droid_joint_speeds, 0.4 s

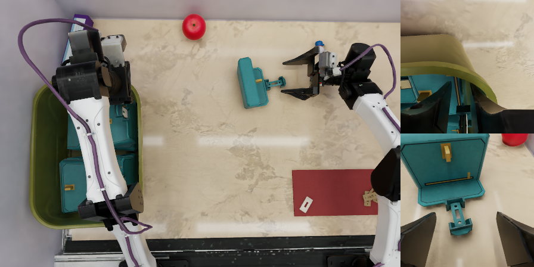R joints 4 158 124 0 -80 -38, 578 -104 50, 8 99 -10, 100 -8 6, 86. L joints 10 146 158 -87 9 6, 490 368 147, 26 -12 -96, 3 -99 13, 21. Camera 307 199 870, 12 -4 -99, -1 -100 4

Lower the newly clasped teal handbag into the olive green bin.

[0.00, 0.00, 0.01, -0.02, 0.00, 0.00, 0.00, 0.01, -0.19, -0.21, 0.10, 0.00, 0.00, 0.75]
